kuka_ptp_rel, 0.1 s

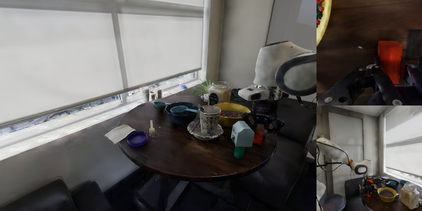R joints -12 -18 12 -146 2 127 -95, 418 -8 24, -2 -2 -100, -100 -7 2, 30. Camera 307 623 401, 68 -62 -39, -69 -72 -6

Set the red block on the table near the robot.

PTP_REL {A1 0.01, A2 -0.20, A3 0.07, A4 -0.19, A5 -0.12, A6 0.20, A7 0.08}
GRIP(0.2)
